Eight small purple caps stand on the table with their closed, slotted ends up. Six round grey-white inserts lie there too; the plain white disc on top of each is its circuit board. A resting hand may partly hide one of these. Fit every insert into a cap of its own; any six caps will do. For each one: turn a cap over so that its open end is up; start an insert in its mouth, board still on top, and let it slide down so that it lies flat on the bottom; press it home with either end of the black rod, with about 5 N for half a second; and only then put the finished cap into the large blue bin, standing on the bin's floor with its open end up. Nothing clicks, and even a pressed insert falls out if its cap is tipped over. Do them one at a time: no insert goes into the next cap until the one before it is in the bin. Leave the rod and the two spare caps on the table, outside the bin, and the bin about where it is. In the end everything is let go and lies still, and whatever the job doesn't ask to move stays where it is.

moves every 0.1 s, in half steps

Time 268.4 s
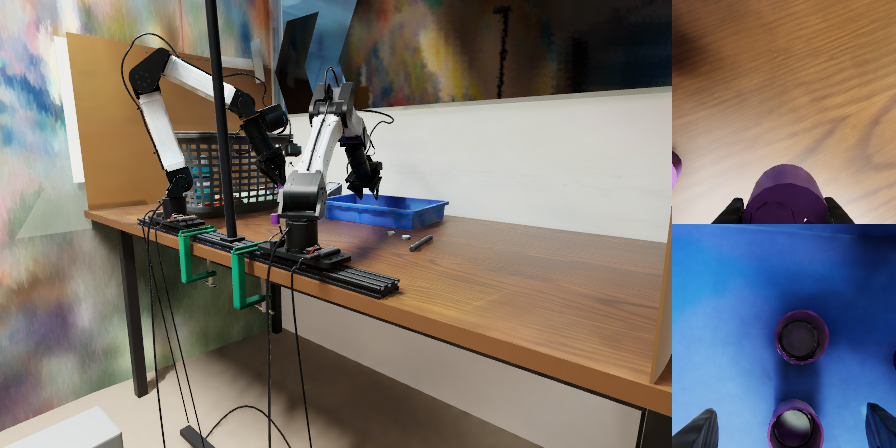C511 R529547582530584545585498448053 L458532539544589492535474410026

R488394467514500502500 L541470493459488497500
R485396462515500504500 L538472495463488497500
R482402452519498506500 L546470494459488495500
R477420442522496511500 L552466494453486496500
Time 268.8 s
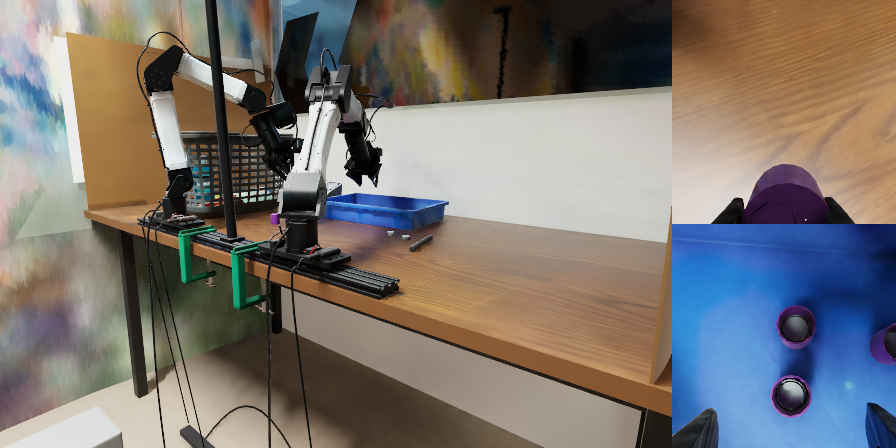C511 R527535577528581551586503449053 L466526539546586478541457419026

R470436425522496517500 L562462496447482497500
R468438423527496521500 L564462494443482495500
R466438422531494522500 L568458494443480493500
R462442420533492526500 L568456494441480493500
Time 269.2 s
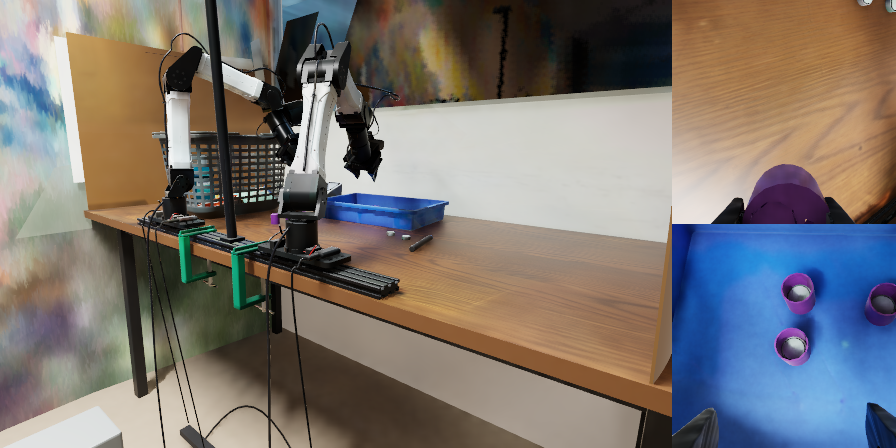C511 R524528565520575563586517452053 L477520539551577462547438437026

R458448419534492530500 L564454492439480494500
R455454417536492532500 L560456495439480496500
R454452419538490533500 L550462494439480496500
R452452419541488535500 L544466495439480496500
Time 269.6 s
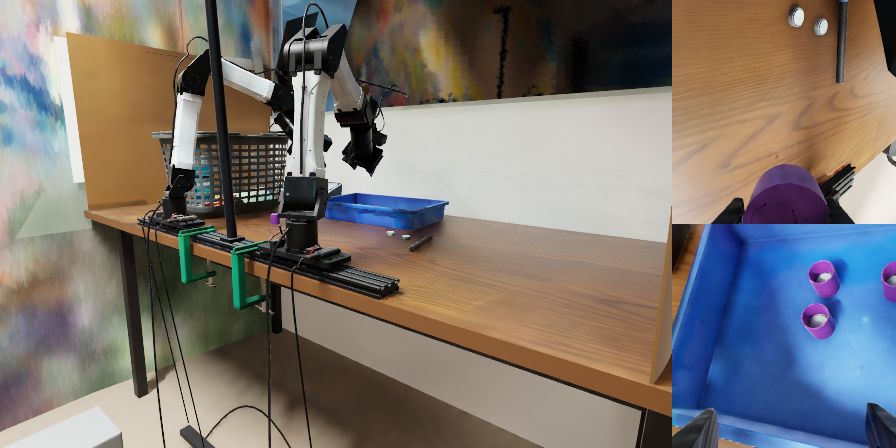C511 R521523554511564576585534459053 L486515538556566450550425457026

R452450421543488537500 L536470496439480496500
R448452422541486537500 L532472496439480496500
R448456426541484537500 L524476495437482496500
R449458430541484537500 L513488490436484502500
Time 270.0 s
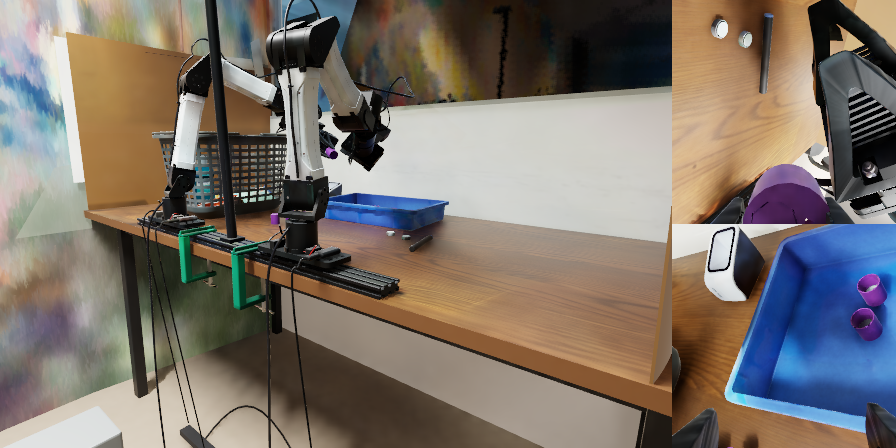C511 R517513543499540592579556476053 L495507539568545443545412484026

R450468436537484540500 L500506486433484508500
R451476444535484540500 L498510486431486511500
R454482453531484538500 L492510487431486513500
R454490457527484539500 L490506487431488515500
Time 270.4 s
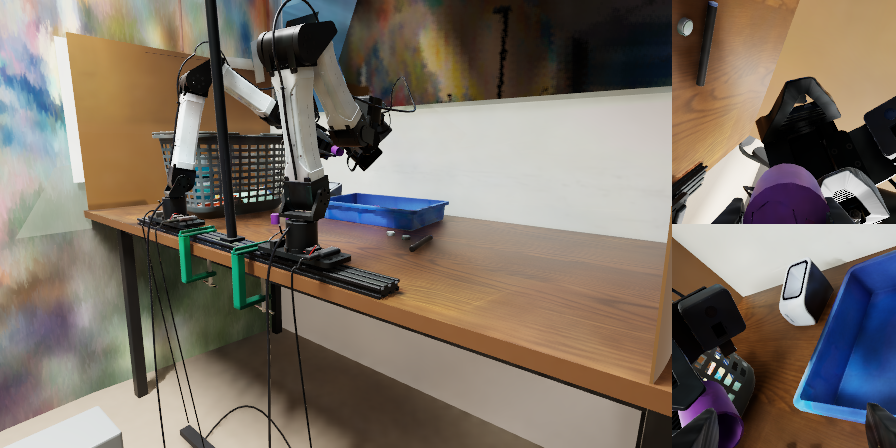C511 R513507536490515598572569497053 L499505539575526439539408509026

R459492465525486537500 L486506488434488516500
R462500472521486536500 L486506488434488518500
R469516482511488537500 L482514488446494523500
R472522487506490535500 L481524490457498528500
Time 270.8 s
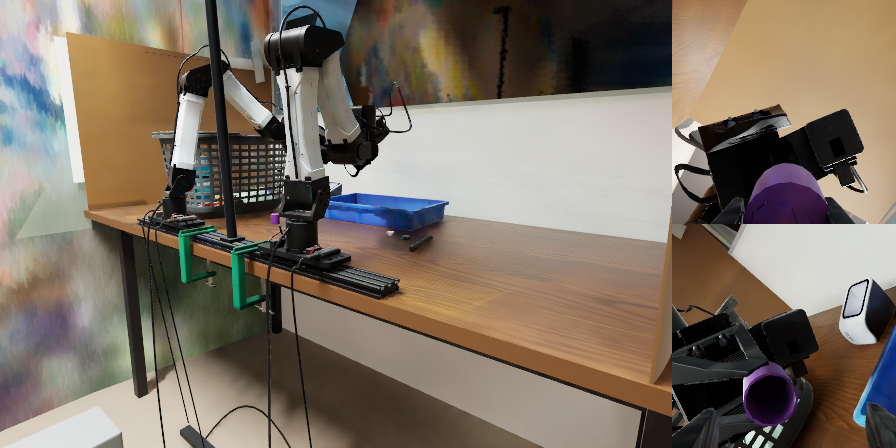C511 R509503533483496599565575514053 L500502538579512440538413532026

R475520495506492530500 L483526492472500522500
R476520499503494526500 L485524494484500514500
R476522505499496520500 L485524494489502509500
R475518507496496515500 L485524494493502507500
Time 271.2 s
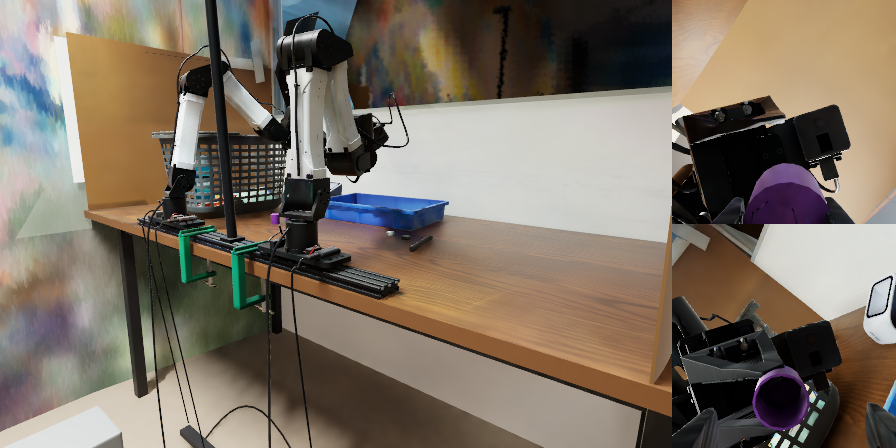C511 R507504534481490598558579519053 L499503538578512439543418539026

R482512504495498511500 L489516495497502504500
R490506499497500508500 L494510499
R492506499497502506500 L496504500
R492506499499502506500 L498504500
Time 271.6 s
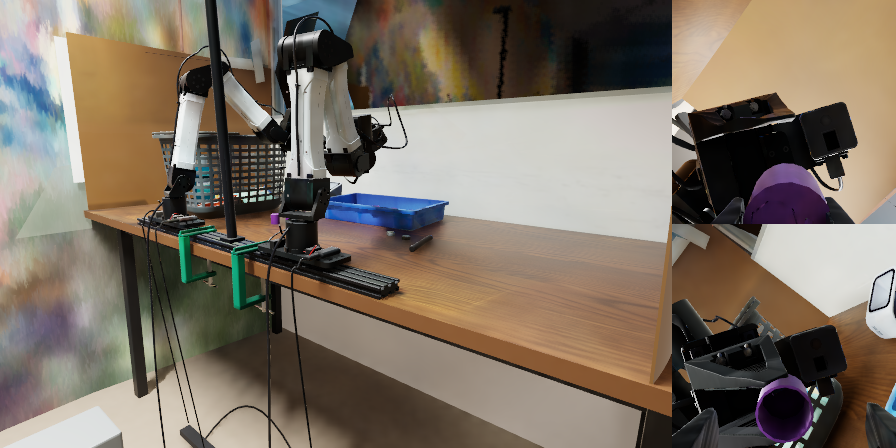C511 R506504534480491598556581519053 L498505537578512438544419540026

R492504499
R492506497
R494506497
R496504497
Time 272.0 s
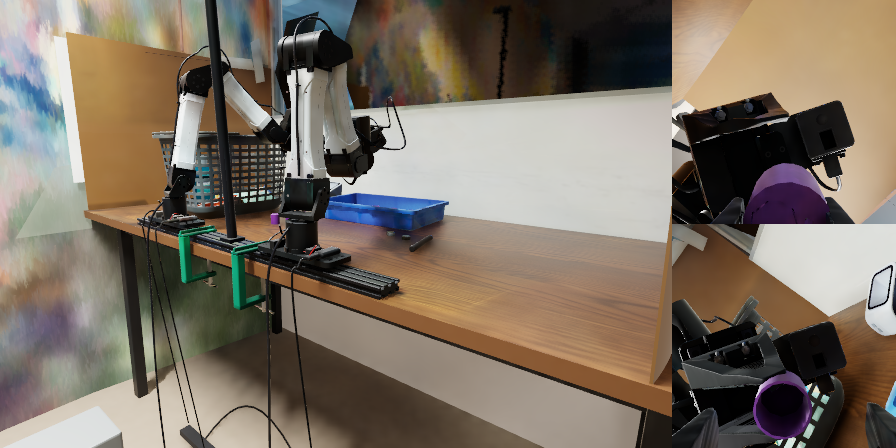C511 R505505534481491598554582518053 L498505537578512438544419539026

R496500499
hold
hold
hold
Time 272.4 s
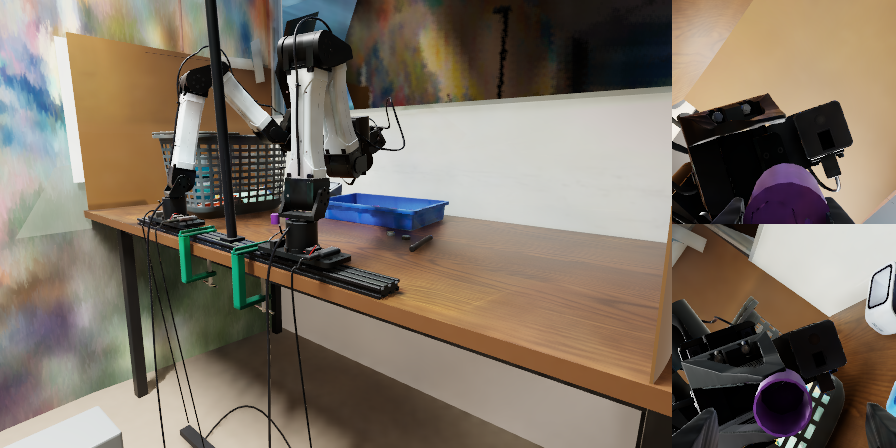C511 R505506534482491598554582518053 L498505537578512438544419539026

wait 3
R493498507
R486498516
R485498522
R489498524
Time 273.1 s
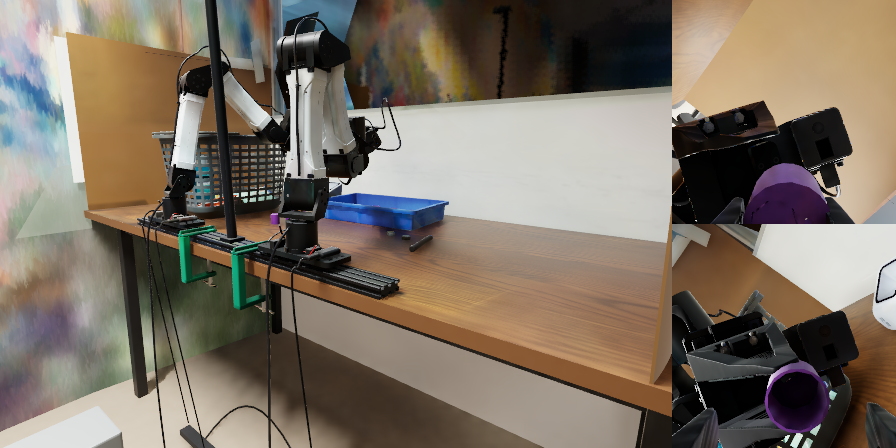C511 R501505536480491598553582519053 L498505537578512438544419539026

R497498525
R501500524
R505498526
R503498526
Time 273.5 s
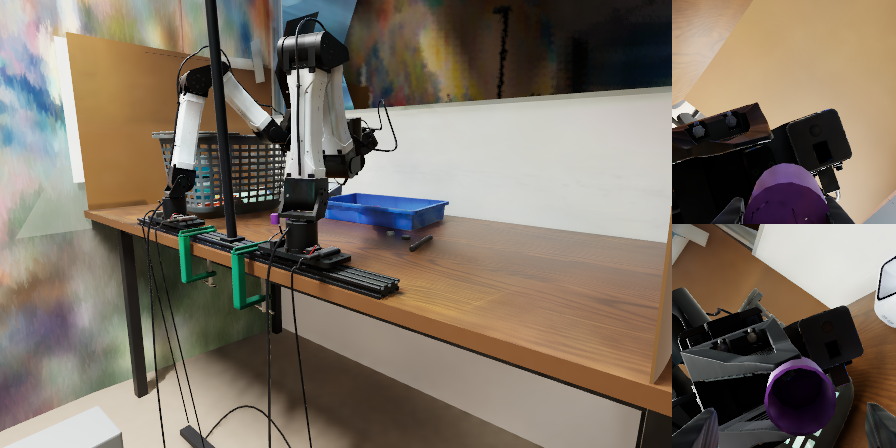C511 R500506537480491598553583518053 L498505537578512438544419539026

R503496526
R501498526
R505496522
R506496517
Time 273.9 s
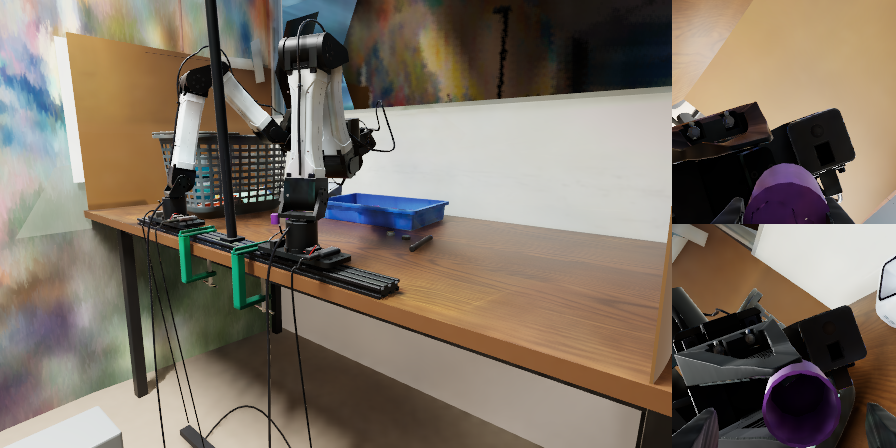C511 R499506539481491598553583518053 L498505537578512438544419539026

R508496515
R508496515
R506496515
R503498512
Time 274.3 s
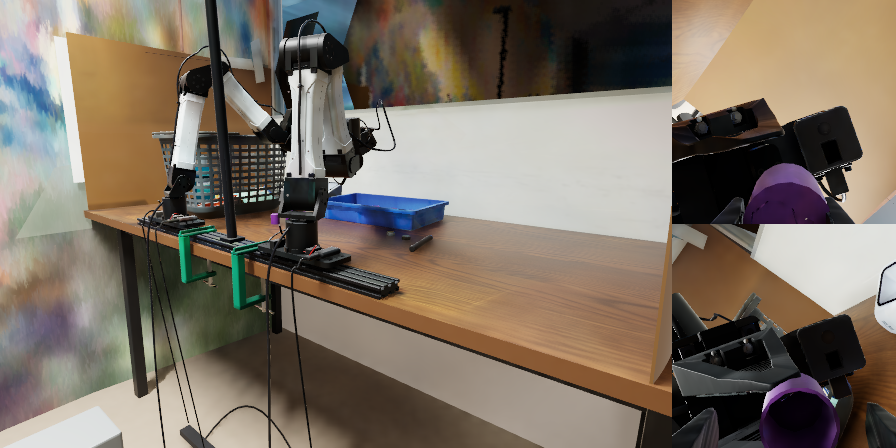C511 R499506540481491598553583518053 L498505537578512438544419539026

R503500508
R500500504
hold
R500500502
